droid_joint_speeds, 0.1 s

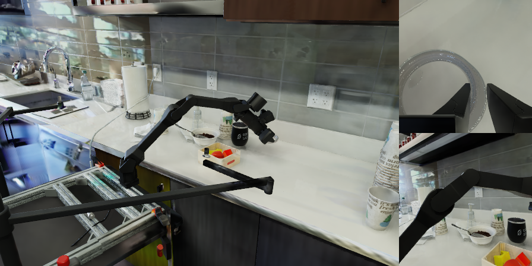R joints -32 134 124 -33 2 2, 532 -343 107, 60 -42 -68, -58 -82 -1, 12. Camera -508 -985 616, 63 68 -38, 73 -68 0

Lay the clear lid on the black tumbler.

[-0.01, -0.11, -0.02, -0.04, -0.05, 0.03, 0.91]
